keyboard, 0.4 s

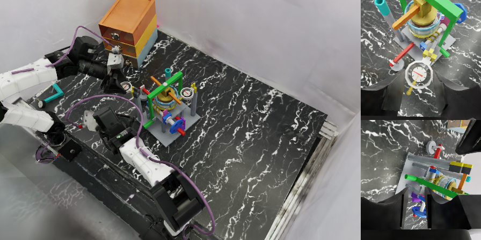R -181 919 558, -20 65 74, 24 -70 68, 30. L -198 896 705, 87 49 -2, -2 0 -100, 48. Camera 1105, 1 85 53, 100 -1 0

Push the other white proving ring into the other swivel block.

L> d4 r1 s3 x44
